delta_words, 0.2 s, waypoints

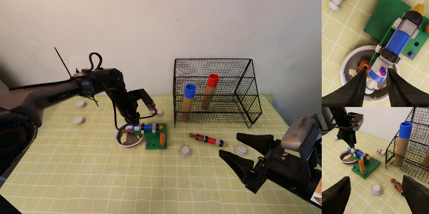R 171 310 159, -58 37 72, 78 3 62, 69. L -117 437 341, 15 98 9, 50 0 -87, 25. Camera 548, -2 73 69, 100 2 0

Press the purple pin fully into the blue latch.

R right 0 open 1 L left 2 up 2 away 7 tipaway 1 tipright 1
